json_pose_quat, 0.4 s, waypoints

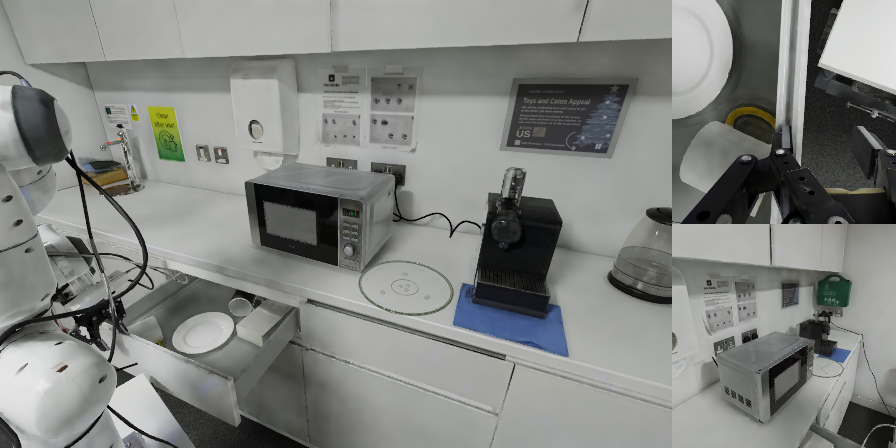R 138 356 -64, 21 -21 -96, -93 -35 -13, 49. Camera 38 -539 580, 67 61 -42, 67 -74 -1
{"arm": {"position": [0.138, 0.356, -0.064], "rotation": [0.024, 0.809, -0.569, 0.146], "gripper": 0.049}}

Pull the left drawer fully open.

{"arm": {"position": [0.130, 0.336, -0.065], "rotation": [0.030, 0.802, -0.575, 0.158]}}
